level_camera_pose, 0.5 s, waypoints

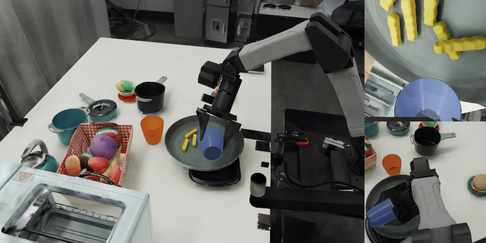R 84 613 656, -36 76 -54, 92 38 -7, 65. Camera 742, 0 64 77, 100 1 0
R521653414464576446592538493065

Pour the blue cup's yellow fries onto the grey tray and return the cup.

R523652411451583472577556530054
